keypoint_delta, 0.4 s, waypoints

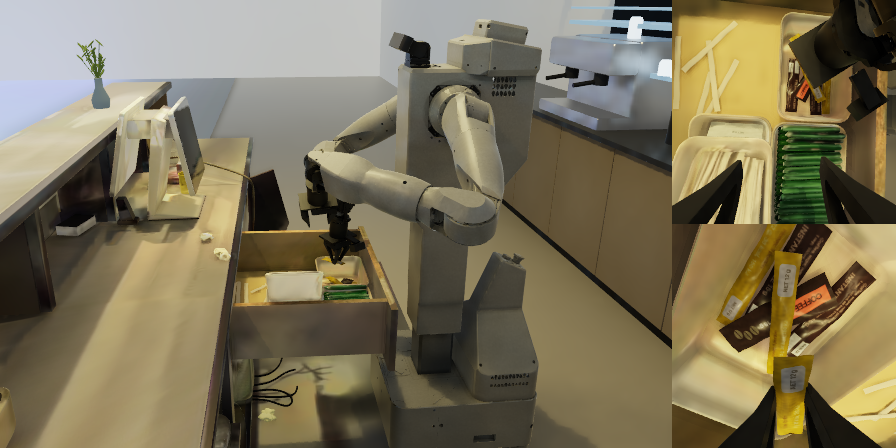R 1 774 1785, -6 99 11, -75 3 -66, 19. L -50 590 1635, 1 89 46, 99 -9 15, 54. Camera 689, 0 34 94, 100 0 0

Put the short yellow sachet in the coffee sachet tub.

R501530495483501487513499513 L501501500505500501496500500
